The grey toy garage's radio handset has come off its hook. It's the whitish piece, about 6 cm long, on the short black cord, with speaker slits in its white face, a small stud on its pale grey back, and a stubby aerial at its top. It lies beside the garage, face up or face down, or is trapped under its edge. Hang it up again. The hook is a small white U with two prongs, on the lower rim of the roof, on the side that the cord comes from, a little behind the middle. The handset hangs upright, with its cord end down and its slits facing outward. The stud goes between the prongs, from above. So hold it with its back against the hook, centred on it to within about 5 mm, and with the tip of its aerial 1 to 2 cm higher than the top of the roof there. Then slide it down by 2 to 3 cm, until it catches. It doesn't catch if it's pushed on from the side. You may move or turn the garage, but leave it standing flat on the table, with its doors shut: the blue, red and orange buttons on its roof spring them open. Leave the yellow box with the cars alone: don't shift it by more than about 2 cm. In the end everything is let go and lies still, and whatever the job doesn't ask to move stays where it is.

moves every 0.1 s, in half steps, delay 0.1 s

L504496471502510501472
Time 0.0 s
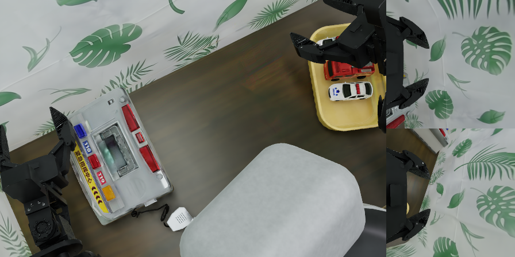C580 R553726348441557557569500572092e603716239 L421728301466529589593499536093e483717168

L510494441503520499472
L503496421502522501476e464452400
L498498447501514503489e458458424
L507506448497514507500
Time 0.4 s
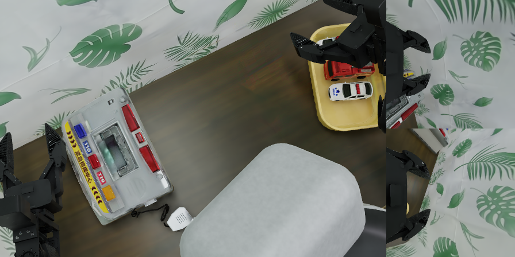C580 R553726348441557557569500572092e603716239 L423726293478526594597496524067e481712158

L525504441499520508500
L528508427499520508500
L516508452498512504500e489454448
L521514455497512507500e488454451
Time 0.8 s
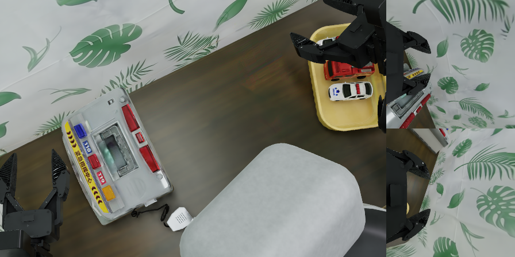C580 R553726348441557557569500572092e603716239 L427726281489525596599502510065e479702144

L535510448496518514500
L542520435495518513500
L525514456497512507500
L528518460494512508500
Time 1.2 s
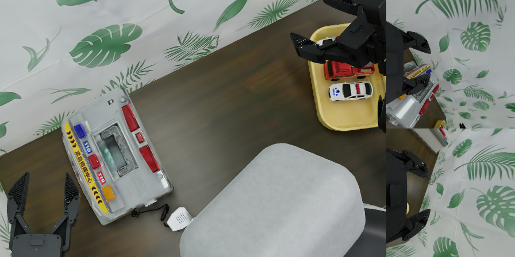C580 R553726348441557557569500572092e603716239 L434727271498526597599511499065e480693135

L541516454495514513500
L549522445494516515500
L531516463494510508500e499462476
L532520466492510510500e497462477
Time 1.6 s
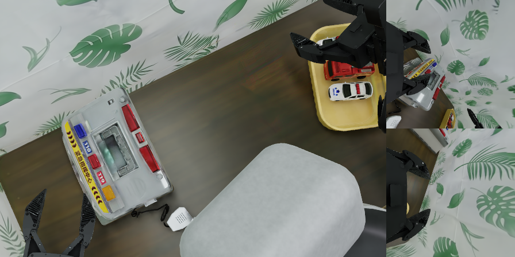C580 R553726348441557557569500572092e603716239 L442729262506529596597519489065e482685130

L545520460491514516500
L555526452490516518500
L534516471494510508500
L535520474491510507500
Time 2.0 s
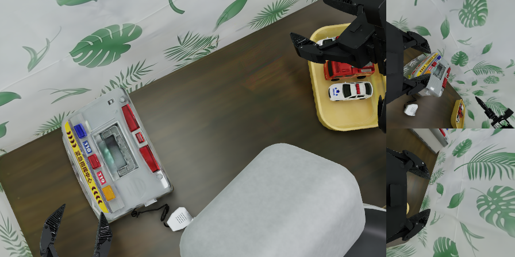C580 R553726348441557557569500572092e603716239 L450733255511535593593529478065e483678126

L546526469488512512500
L550524469490514513500
L533514479494508508500
L526514485493506506500
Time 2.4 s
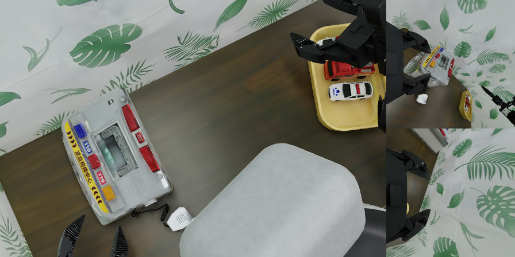C580 R553726348441557557569500572092e603716239 L458738249515542589589534469065e485673124

L525514487492506508500e492480492
L524514489493506506500e492480492
L522512490494506504500
L516508492494504504500
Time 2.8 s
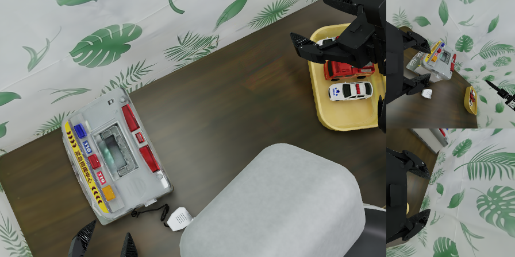C580 R553726348441557557569500572092e603716239 L462741247516547587585537463065e484669123

L514506493497504503500
L515506495497504503500
L513510495497504503500
L513506495497504503500
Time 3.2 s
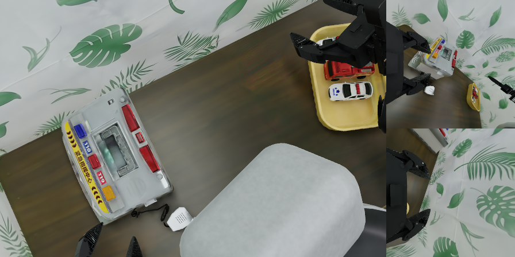C580 R553726348441557557569500572092e603716239 L465743245517551584583538460065e484668122

L509504495
L505500498
hold
hold
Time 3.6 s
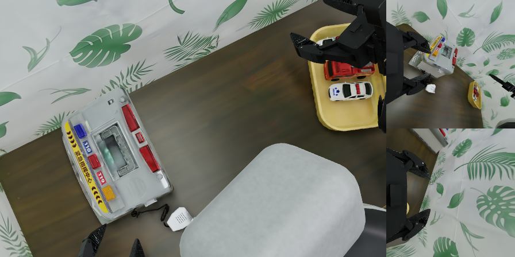C580 R553726348441557557569500572092e603716239 L466743245518552583582538458065e485667122

hold
L525514487493504506500
L547530472486510512500
L556534465484512513500
L535522478491506507500
L534530491487508505500
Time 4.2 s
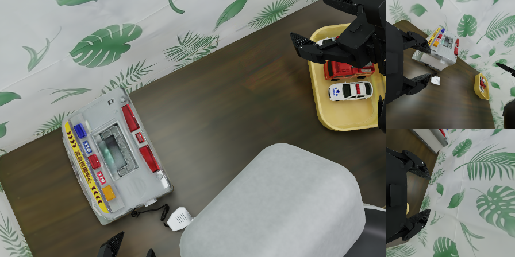C580 R553726348441557557569500572092e603716239 L474749240519560578576541450065e487664121

L541548491479512513500
L539536499484510508500
L538540512482512506500
L533554518476516510500
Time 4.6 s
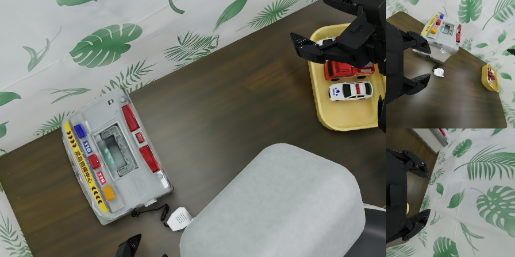C580 R553726348441557557569500572092e603716239 L481758237519572567569539439065e487667122

L527534522484512506500
L525528528488512503500
L521538526481516505500
L520534530483514504500
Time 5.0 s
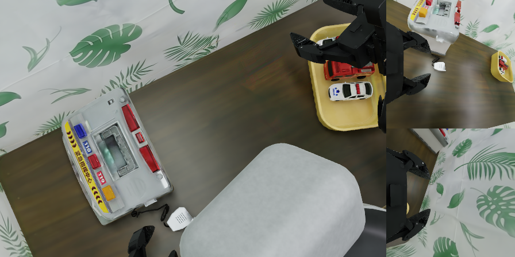C580 R553726348441557557569500572092e603716239 L486767240521582553560532426065e486679127

L518522529486512503500
L517520522486512503500
L514516523490512502500
L511514515490510502500
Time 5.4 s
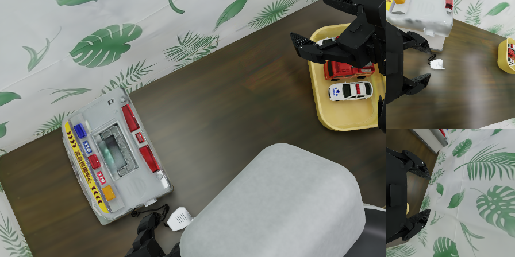C580 R553726348441557557569500572092e603716239 L488772244523588542552525419065e485691134

L506510511493506501500
L509504510491508501500
L511502505488512503500e480532531
L515500511488514503500e479534535
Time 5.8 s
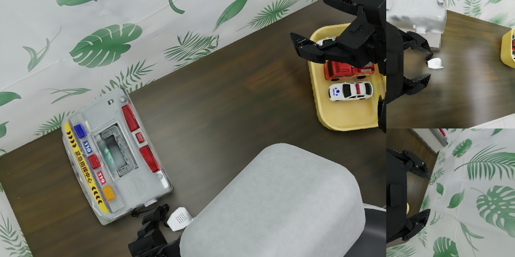C580 R553726348441557557569500572092e603716239 L490774246524591533545519413065e484699140

L518500510488516502500
L510500508496508500500
L502500505
hold
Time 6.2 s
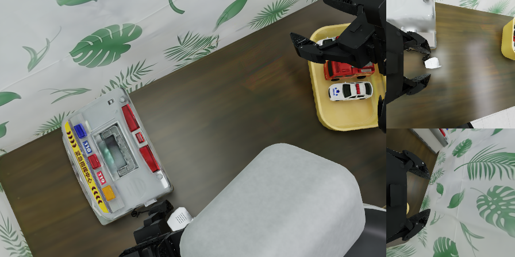C580 R553726348441557557569500572092e603716239 L493773247525593526538515409065e481704146

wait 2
L503518503494500504495
L505532509491500507495
L508532512491498505500
L506518507
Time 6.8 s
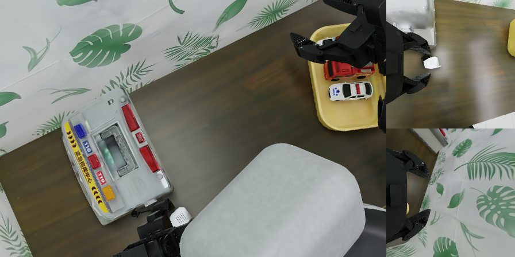C580 R553726348441557557569500572092e603716239 L493778248522595522538512408061e482706149

L504512506496500500500e487512514
L500514504495500502500e482512516
L500516504
L503516503497500503500
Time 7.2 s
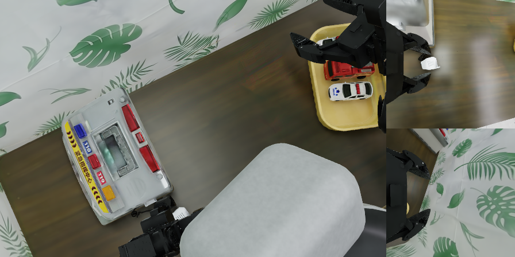C580 R553726348441557557569500572092e603716239 L494781249521596519539510408060e482709153

L500516504496500505500
L504514506495500502500
L503512503e485510515
L501506503e484506508
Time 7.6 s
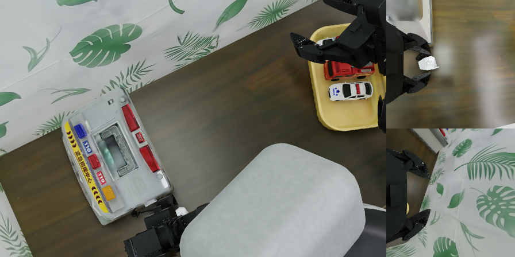C580 R553726348441557557569500572092e603716239 L494784250519597516539508408060e483710155

hold
hold
hold
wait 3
L500500500499500502460
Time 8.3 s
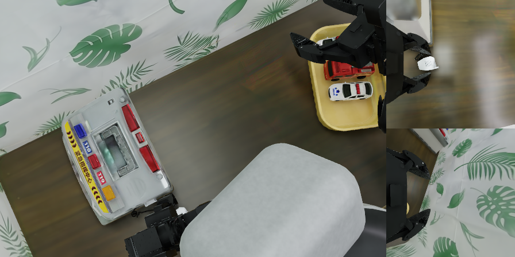C580 R553726348441557557569500572092e603716239 L494784250519597516539507408060e481711156

L500500500499500502460
L500498500500500500460
L500500500500498500460
L500500500500498500460
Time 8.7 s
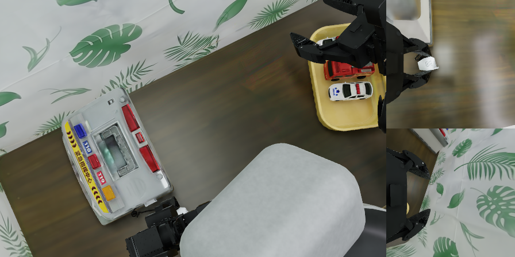C580 R553726348441557557569500572092e603716239 L494784250518597515539507408046e481711156

L500500500500500500460
L498500499
L498500499
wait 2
L495484502509488493490
L491470505521478487490
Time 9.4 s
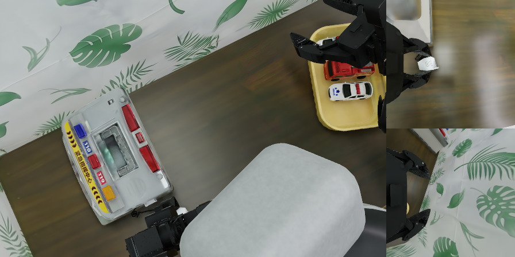C580 R553726348441557557569500572092e603716239 L494784250519597517540508409046e481710155

L487466501523474486490
L486470496523474488490
L486470498523474488490
L488472497524476489490e505448446
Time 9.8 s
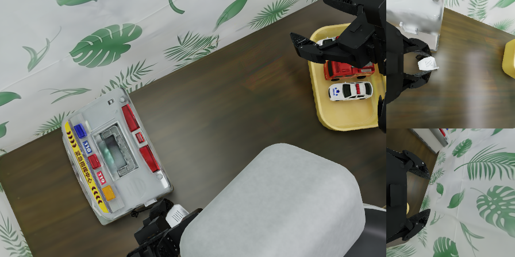C580 R553726348441557557569500572092e603716239 L492778252523591535555518419046e483704146

L486474496525476491490e505444448
L488476493524476490490
L490478493524476489490
L488480493526476489490
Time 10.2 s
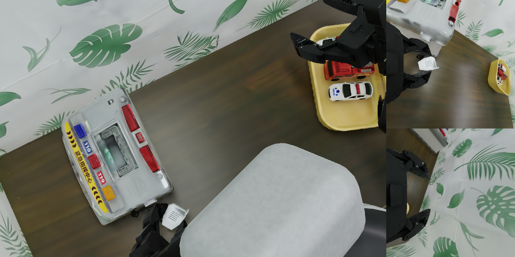C580 R553726348441557557569500572092e603716239 L490771253522578559572528436046e485692135

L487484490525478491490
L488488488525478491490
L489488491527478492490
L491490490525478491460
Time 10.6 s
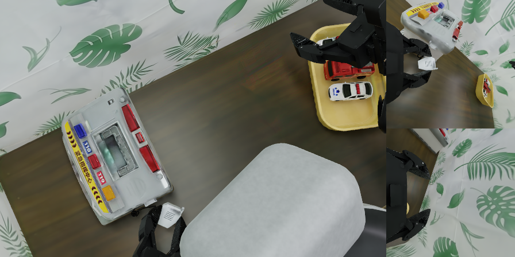C580 R553726348441557557569500572092e603716239 L488765253515561578583534456038e488683129

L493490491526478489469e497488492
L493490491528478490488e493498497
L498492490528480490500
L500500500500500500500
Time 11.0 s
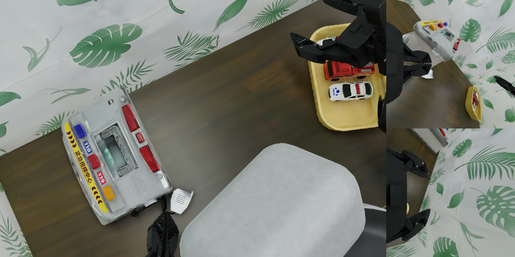C580 R553726348441557557569500572092e603716239 L486761253505542591591536479000e489680128

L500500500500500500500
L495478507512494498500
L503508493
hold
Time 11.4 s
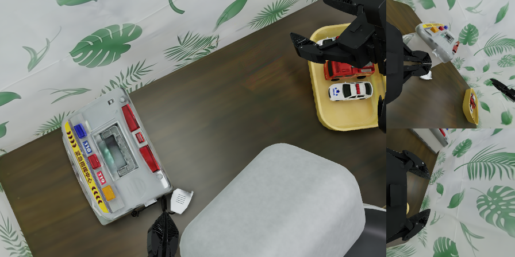C580 R553726348441557557569500572092e603716239 L486761252504539592591536481000e489680128

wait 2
L509516499487502495540
L515530500474504489540
L517528505472504488540
L518528508472502488527
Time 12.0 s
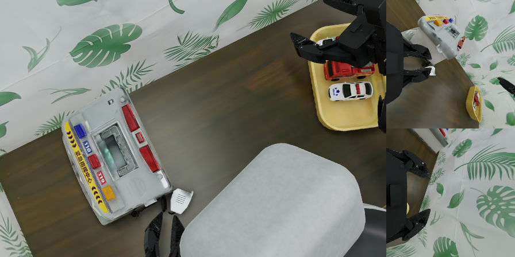C580 R553726348441557557569500572092e603716239 L488766251507551586593528475031e490681128

L510512508485502494515e490512504
L507506514490502493507e482516507
L510520508483504493500
L510514513483502493500
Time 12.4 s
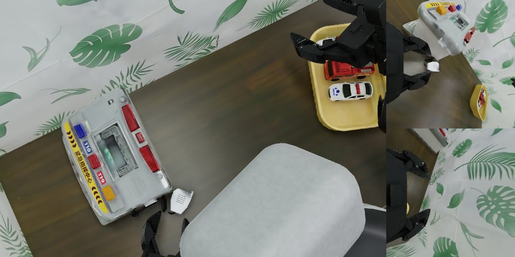C580 R553726348441557557569500572092e603716239 L490771252511561578594520471051e489683129

L504504510491500496500
L504500510495500496500e486514507
L506508507491502496500e481518509
L505508509491504496500
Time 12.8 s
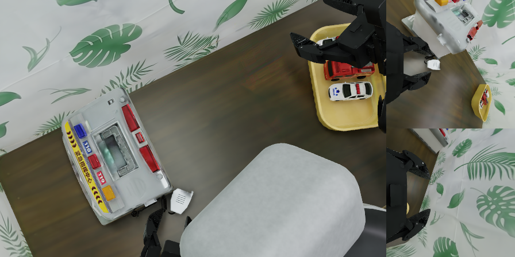C580 R553726348441557557569500572092e603716239 L491774253515568572594512469051e489687132

L506506511491502496500
L503510508491502496500
L504504510494502498500
L500500506
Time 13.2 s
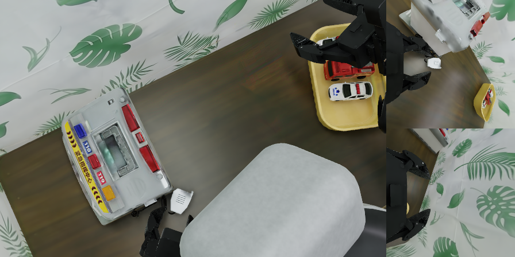C580 R553726348441557557569500572092e603716239 L492777254518573566594507467051e488691134

L502496505
hold
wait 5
L502510510
L504520517
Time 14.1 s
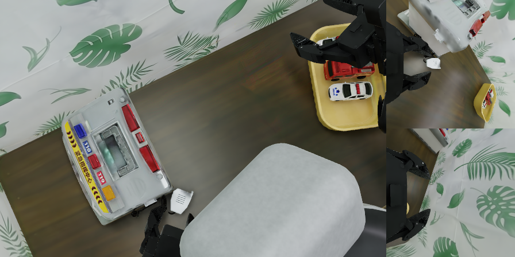C580 R553726348441557557569500572092e603716239 L492776254518573566594507466051e488692135

L506524516
L503516508
L501512507e484510508
L501512507e480512507
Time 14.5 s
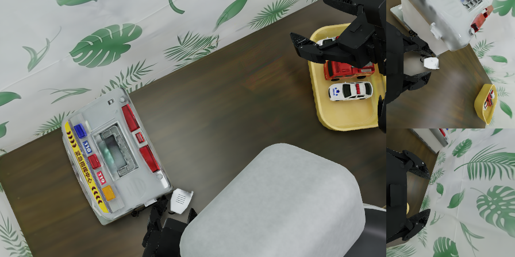C580 R553726348441557557569500572092e603716239 L493780258518573566594507466051e488696138

L503514508
L503514508
L503514508
L503514508
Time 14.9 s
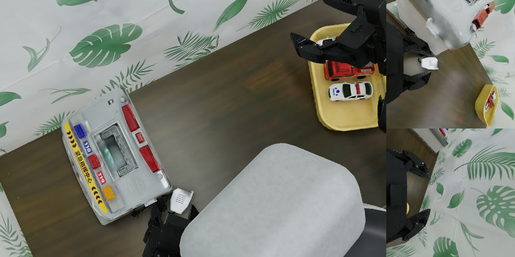C580 R553726348441557557569500572092e603716239 L494782260518573566594507466051e486698140

L501510503
L500504500e489502500
Le489500500
hold
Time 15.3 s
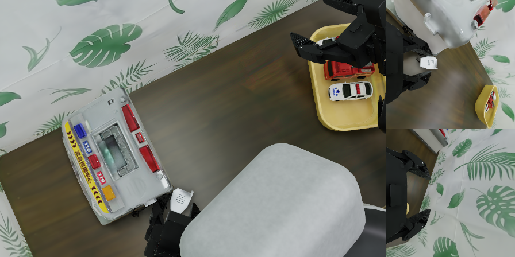C580 R553726348441557557569500572092e603716239 L494783260518573566594507466051e485699141

hold
hold
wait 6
L500504500500500500460
L500506500500500500460
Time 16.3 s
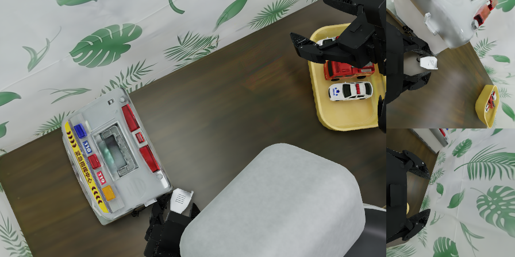C580 R553726348441557557569500572092e603716239 L494783260518573566594507466047e485699141

L500504500501500498460
L501504498500500500460
L502504496498500499460
L502504496
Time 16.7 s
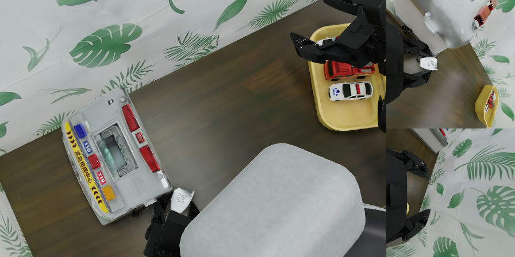C580 R553726348441557557569500572092e603716239 L494783261518573566594507466043e484699141

L495498470493498501490
L491494444489498506490
L479490437486498507490
L468490443487496505490
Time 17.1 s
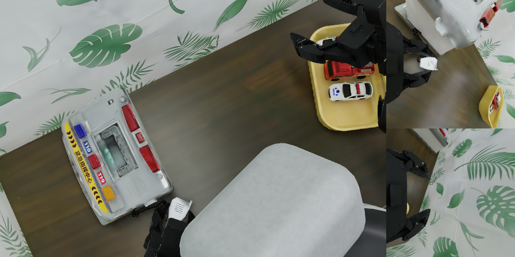C580 R553726348441557557569500572092e603716239 L492783254515577562594508467043e484695138

L455490453489496506490
L451492456489496506490
L469492476494498504490
L473496482494498504490
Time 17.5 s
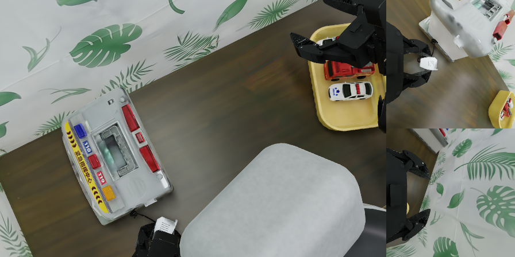C580 R553726348441557557569500572092e603716239 L484782244510583556595509469043e483690133

L467498480494498504490
L465496481494498504490e481492494
L481496490e484496497
L482496497497500501490
